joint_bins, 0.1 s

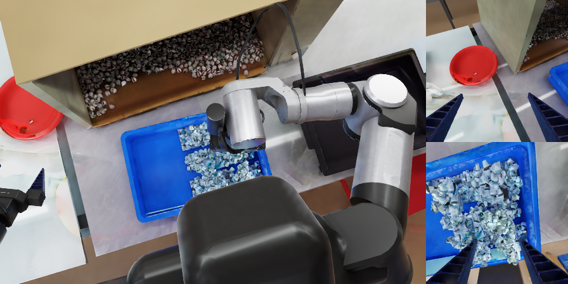R joints -63 -47 58 -120 -74 96 9, 255 -98 114, -3 1 -100, -27 -96 0, 68. L joints 20 42 40 -117 86 64 129, 348 414 199, 76 -32 -57, -39 -92 -1, 103. Camera 134 1 1095, 16 -5 -99, -29 -96 0

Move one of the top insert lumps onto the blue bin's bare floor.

128 127 128 127 128 127 128 167 128 128 128 128 128 128 128 255
